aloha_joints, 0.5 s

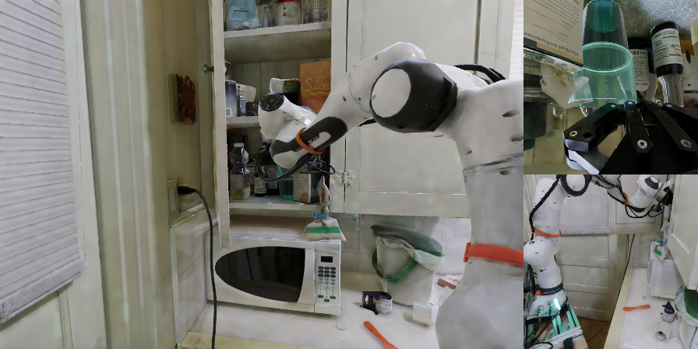R joints -23 16 18 -88 -58 146 66, 802 -169 495, 67 -51 -54, 61 79 1, 8. Camera -83 429 562, 85 -51 -10, -51 -86 -1
[-0.408, 0.278, 0.311, -1.530, -1.004, 2.542, 1.147, 0.09]

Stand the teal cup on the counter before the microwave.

[-0.398, 0.280, 0.295, -1.530, -0.991, 2.566, 1.115, 0.00]
